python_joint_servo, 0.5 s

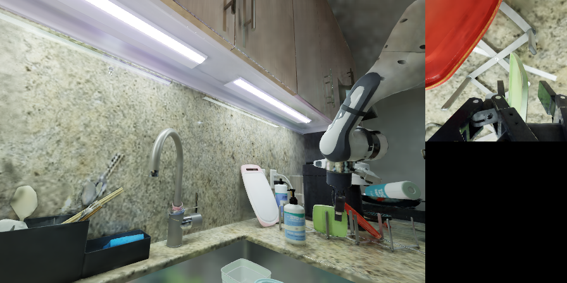R joints 0 25 -34 -122 16 154 -55, 516 -360 90, 12 -19 -97, -18 96 -21, 44. Camera 409 455 230, 67 -72 18, -74 -67 4
arm.servo_j([0.002, 0.439, -0.587, -2.125, 0.281, 2.694, -0.966])
arm.gripper.move(0.044)

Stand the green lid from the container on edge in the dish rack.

arm.servo_j([0.109, 0.237, -0.697, -2.126, 0.080, 2.518, -0.824])
arm.gripper.move(0.066)
